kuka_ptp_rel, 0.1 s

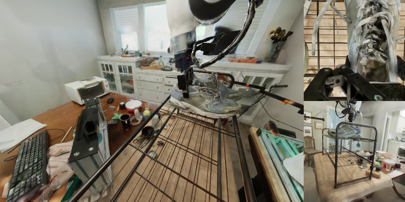R joints -14 4 20 -113 -1 102 6, 494 53 381, -27 -1 -96, 0 100 -1, 70. Camera 431 458 567, 45 -73 -51, -85 -52 0

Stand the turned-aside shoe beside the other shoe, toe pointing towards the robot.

PTP_REL {A1 -0.11, A2 0.24, A3 0.05, A4 0.29, A5 0.07, A6 -0.29, A7 -0.16}
GRIP(30.7)
